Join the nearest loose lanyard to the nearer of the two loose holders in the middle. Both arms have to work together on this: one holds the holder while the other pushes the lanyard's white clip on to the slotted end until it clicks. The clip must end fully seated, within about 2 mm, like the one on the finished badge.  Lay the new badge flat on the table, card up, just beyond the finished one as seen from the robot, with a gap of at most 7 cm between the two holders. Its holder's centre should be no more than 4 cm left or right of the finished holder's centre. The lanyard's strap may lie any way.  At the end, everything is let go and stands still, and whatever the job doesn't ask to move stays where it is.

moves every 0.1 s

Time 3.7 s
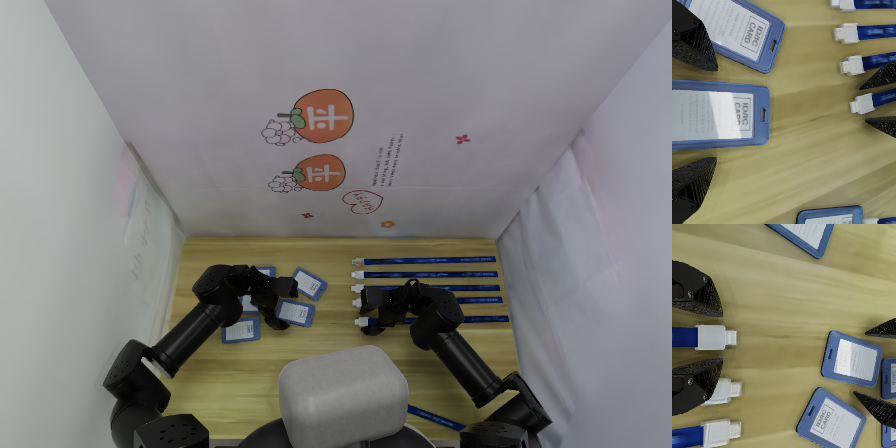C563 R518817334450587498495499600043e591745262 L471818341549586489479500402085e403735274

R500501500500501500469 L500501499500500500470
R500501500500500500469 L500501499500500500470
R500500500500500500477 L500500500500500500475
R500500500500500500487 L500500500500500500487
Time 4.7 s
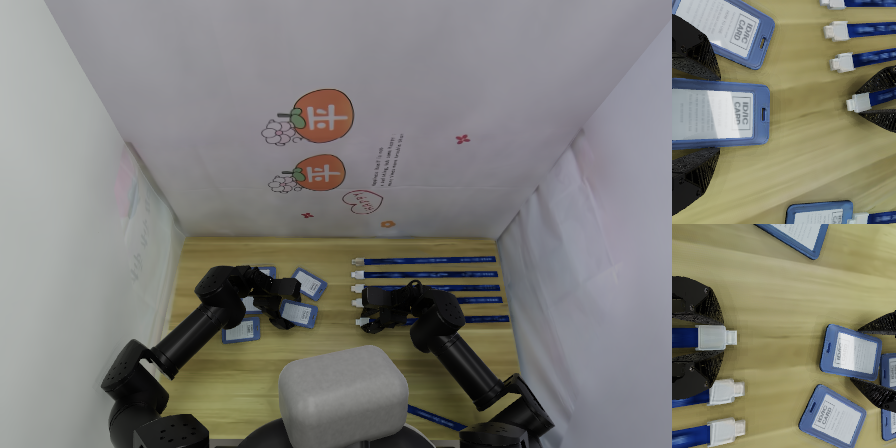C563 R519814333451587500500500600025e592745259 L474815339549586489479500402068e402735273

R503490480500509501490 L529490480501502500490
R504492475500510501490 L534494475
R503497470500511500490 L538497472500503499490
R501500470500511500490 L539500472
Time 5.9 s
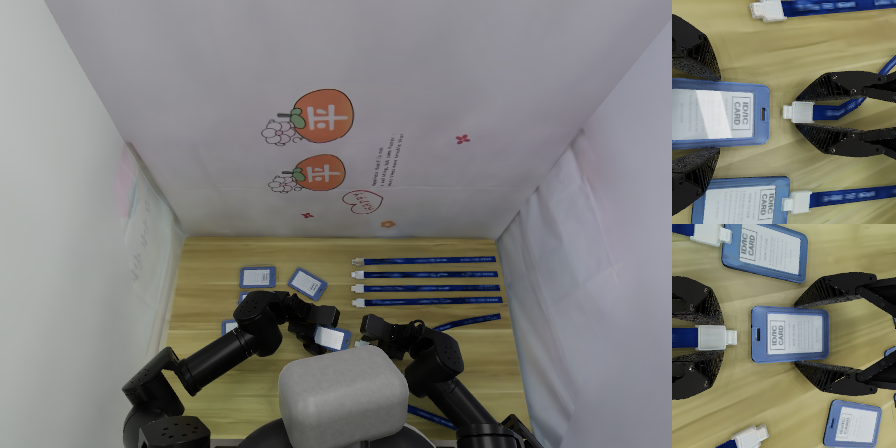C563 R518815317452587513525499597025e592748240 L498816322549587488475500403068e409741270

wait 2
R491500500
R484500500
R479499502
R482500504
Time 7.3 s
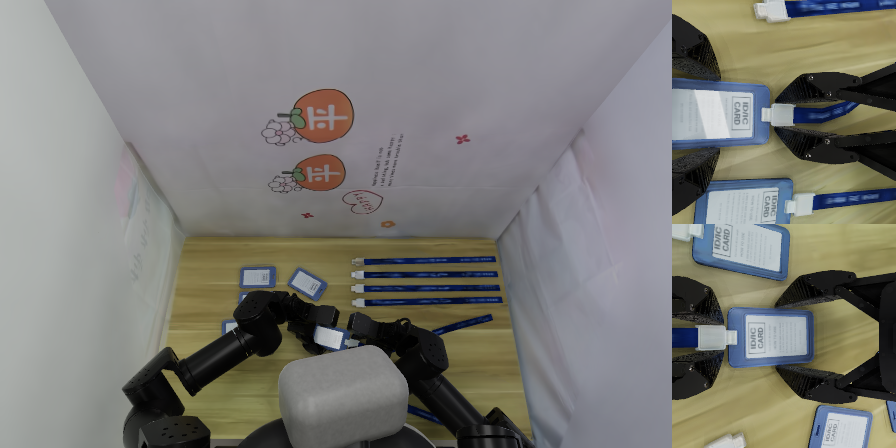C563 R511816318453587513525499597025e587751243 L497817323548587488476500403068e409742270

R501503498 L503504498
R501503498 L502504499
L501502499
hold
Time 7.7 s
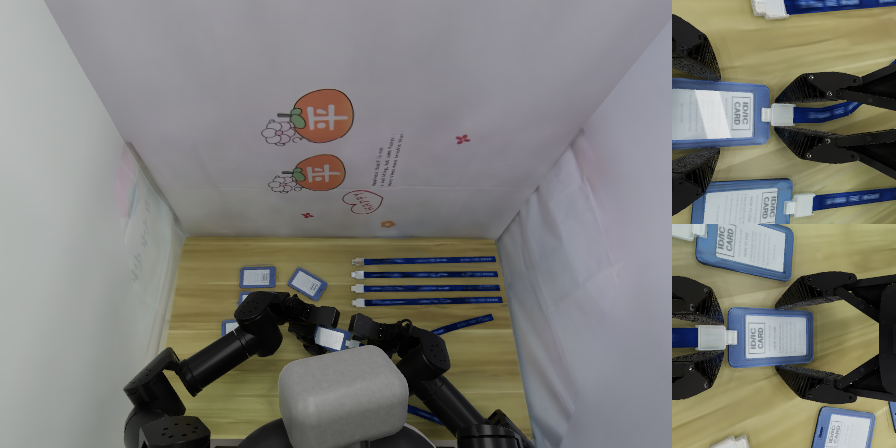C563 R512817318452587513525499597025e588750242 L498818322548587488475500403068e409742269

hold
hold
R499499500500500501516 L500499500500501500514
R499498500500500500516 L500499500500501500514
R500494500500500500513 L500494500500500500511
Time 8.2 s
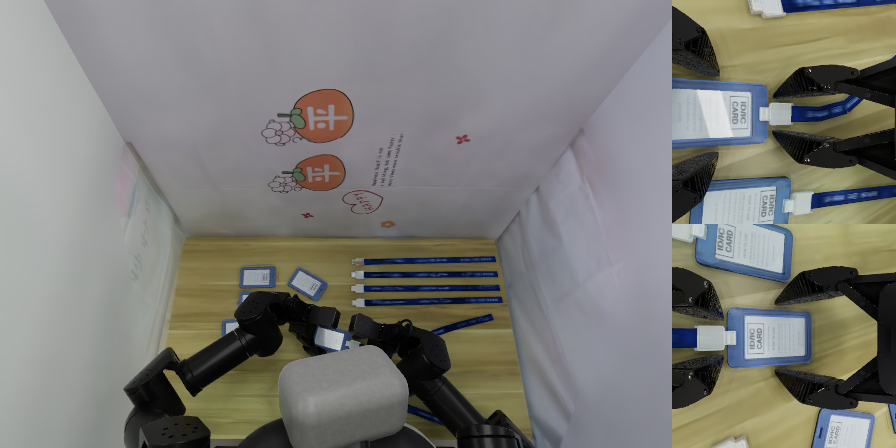C563 R511816317452587513525500597037e588750242 L498817322549586487475500403078e409742270

R500489500500500500505 L498490501500500500505
R505477500 L494477503
R508466500 L489467505
R512462500 L485463508
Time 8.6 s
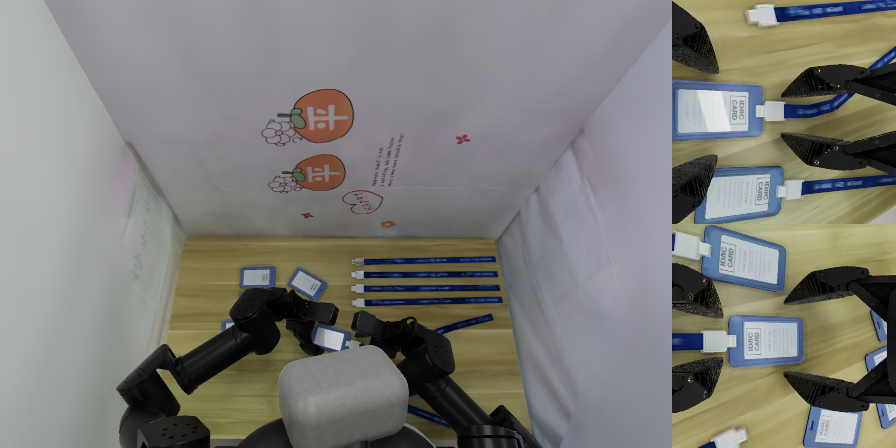C563 R513807316452587512525501597040e591749243 L497808322549586486474499403081e406740270

R516463500 L482464508
R516473500 L483474508
R512481501 L487481507
R507491501 L492491504
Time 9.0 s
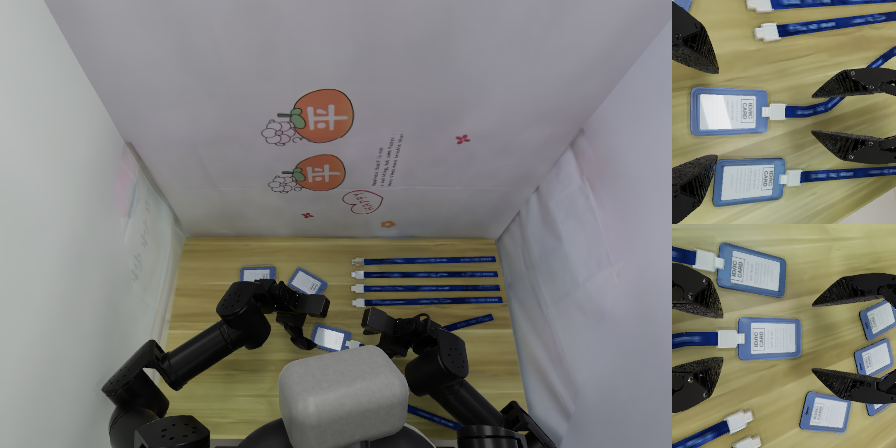C563 R518798316452587512525500597040e595746244 L492799323549586486474500403081e402736271

R503497501 L495497504
L497500502
L497500502
L497500502
L497500502
L497500501
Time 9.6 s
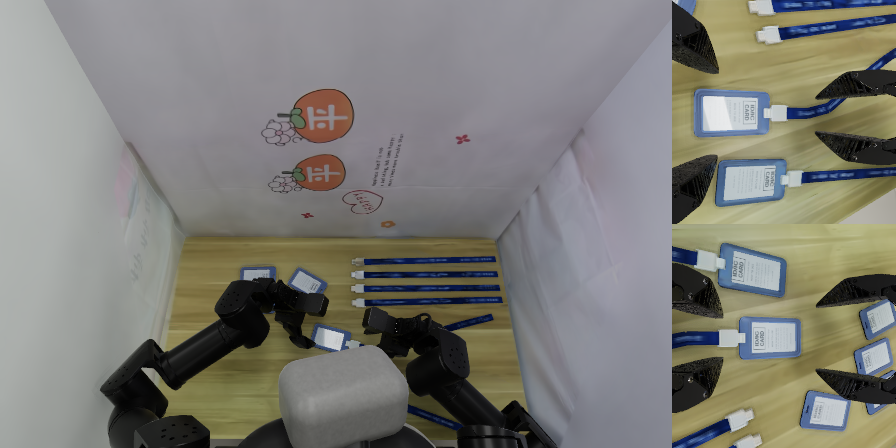C563 R518797316452587513525500597040e596746244 L491798324549586487474500403081e402736271

hold
hold
hold
hold
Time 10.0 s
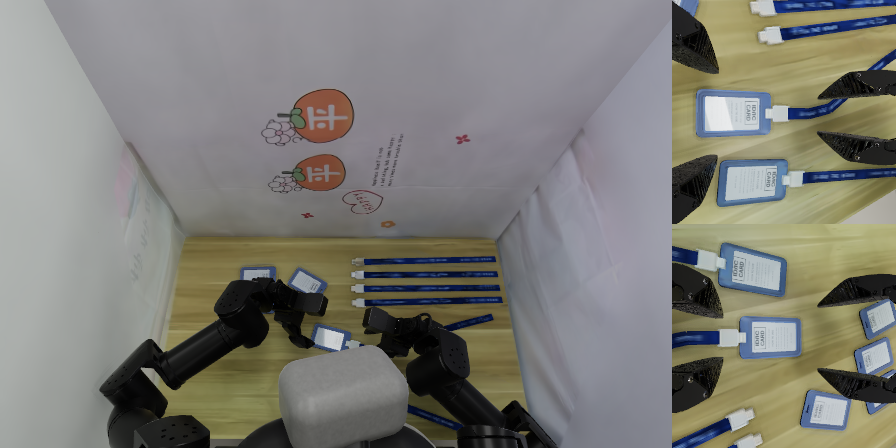C563 R519797316452587513525500597040e596746244 L491798324549586487474500403081e401736271

hold
hold
hold
hold
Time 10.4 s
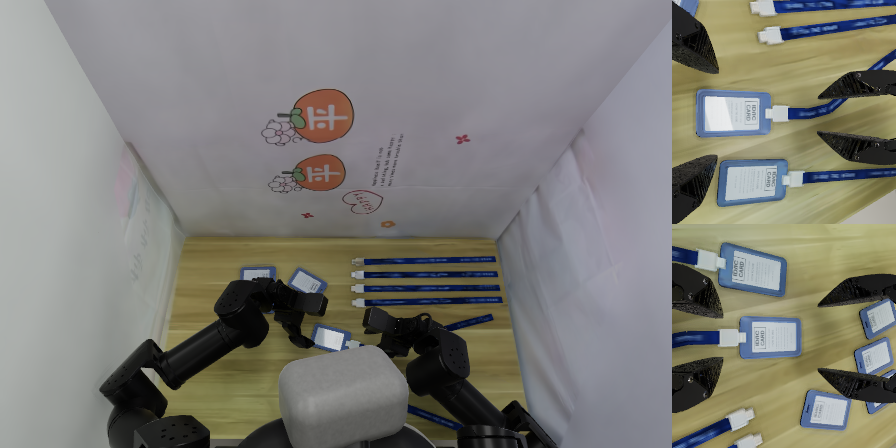C563 R519797316452587513525500597040e596746244 L491798324549586487474500403081e401736271

hold
hold
hold
hold
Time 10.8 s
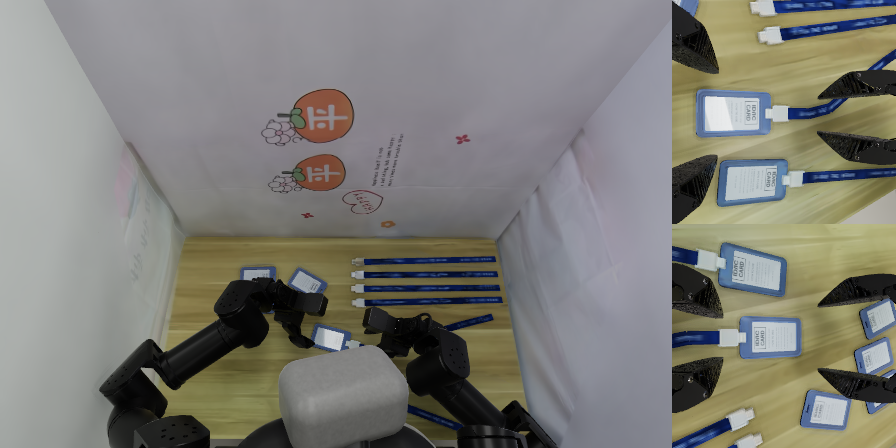C563 R519797316452587513525500597040e596746244 L491798324549586487474500403081e401736271

done
